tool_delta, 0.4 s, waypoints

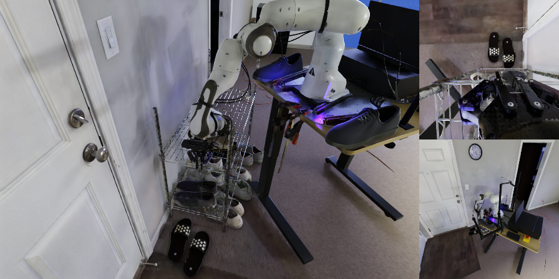R -53 908 904, 0 96 -28, -96 8 28, 24. Camera 570, 0 62 78, 100 0 0

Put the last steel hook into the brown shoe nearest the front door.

R485501505500499499499
